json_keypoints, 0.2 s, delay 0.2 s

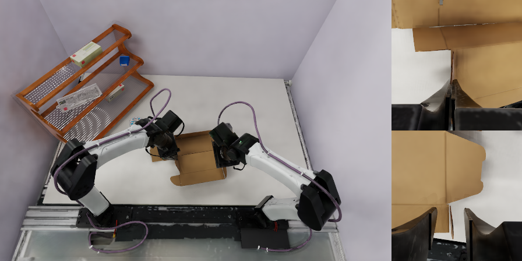R 198 -150 98, 38 7 -92, 20 -98 1, 36. L 223 44 90, 23 -26 -94, 25 -92 31, 1. Camera -184 1 969, 52 -4 -85, 0 -100 5
{"right": {"points": [152.1, -158.1, 209.1, 191.9, -122.2, 98.2, 203.2, -176.8, 98.6]}, "left": {"points": [195.8, 74.6, 202.7, 225.9, 34.1, 93.3, 220.5, 53.7, 86.6]}}

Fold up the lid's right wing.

{"right": {"points": [205.3, -169.0, 216.2, 239.3, -118.9, 108.9, 250.3, -173.1, 101.6]}, "left": {"points": [200.6, 75.1, 202.0, 233.3, 35.5, 93.1, 228.1, 53.8, 86.7]}}
